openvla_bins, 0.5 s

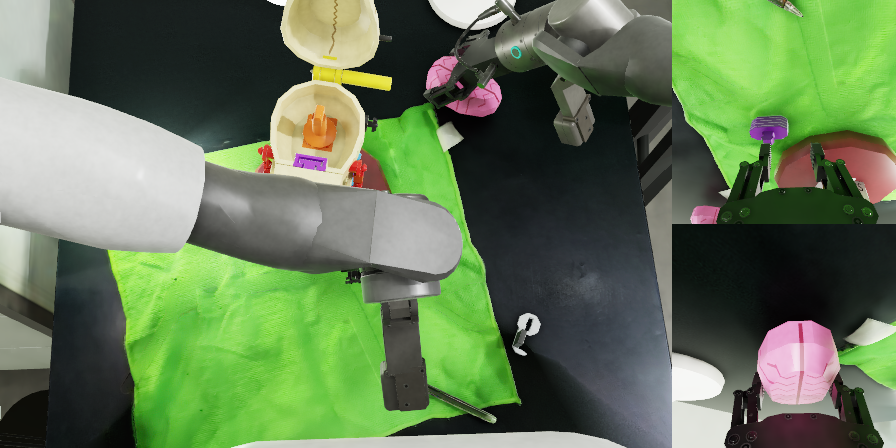R 138 -185 964, -42 3 91, -53 81 -27, 60. L 55 52 858, 3 12 99, -99 10 2, 38. Camera 891, 0 -31 -95

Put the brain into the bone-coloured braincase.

124 144 118 124 131 140 65 109 131 126 156 139 146 127
